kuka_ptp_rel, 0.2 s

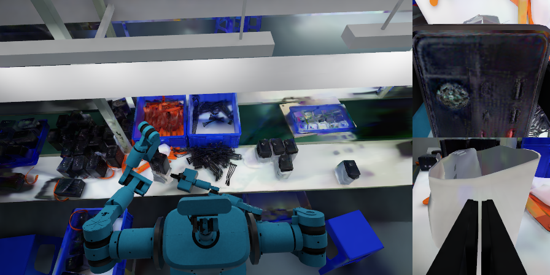R joints 125 -113 18 25 1 25 -156, 487 212 88, 38 92 -12, 92 -39 1, 2. L joints -138 -94 123 -95 -28 136 -115, 523 295 285, 1 3 -100, 92 -38 0, 70. Camera -167 -8 1470, 56 -1 -83, -4 -100 -2

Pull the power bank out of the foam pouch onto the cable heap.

R: PTP_REL {A1 0.00, A2 -0.04, A3 0.02, A4 -0.04, A5 0.03, A6 0.14, A7 -0.02}
R: GRIP(0.0)
L: PTP_REL {A1 -0.02, A2 -0.03, A3 -0.15, A4 0.21, A5 -0.14, A6 -0.10, A7 0.07}
L: GRIP(39.8)
